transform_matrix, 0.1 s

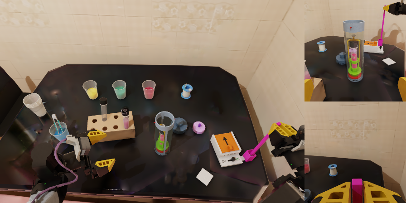R 303 -413 258, 96 25 9, 25 -97 0, 10. L 224 139 192, 47 -88 -2, -88 -47 0, 93. Camera -61 -31 788, 64 4 -77, 7 -100 0
right matrix: -0.090 0.251 0.964 0.303 -0.023 -0.968 0.250 -0.413 0.996 0.001 0.093 0.258; gripper: 0.010
left matrix: 0.008 -0.882 0.470 0.224 -0.019 -0.470 -0.882 0.139 1.000 -0.002 -0.021 0.192; gripper: 0.093

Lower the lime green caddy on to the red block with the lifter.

right matrix: -0.092 0.251 0.964 0.301 -0.021 -0.968 0.250 -0.414 0.996 0.003 0.094 0.256; gripper: 0.000
left matrix: 0.007 -0.882 0.470 0.224 -0.019 -0.470 -0.882 0.139 1.000 -0.003 -0.020 0.192
